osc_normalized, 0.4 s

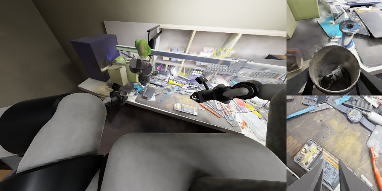R 416 -271 109, 58 19 -79, 33 -94 1, 22. L 475 194 53, 77 -49 -41, -53 -85 0, 56. Base. Camera 63 58 490, 69 -1 -72, 0 -100 2

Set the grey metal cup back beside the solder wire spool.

[0.000, 0.000, 0.000, 0.000, 0.000, 0.000, 0.52, 0.148, 0.031, -0.036, 0.002, -0.012, 0.052, -0.14, 0.000, 0.000, 0.000]
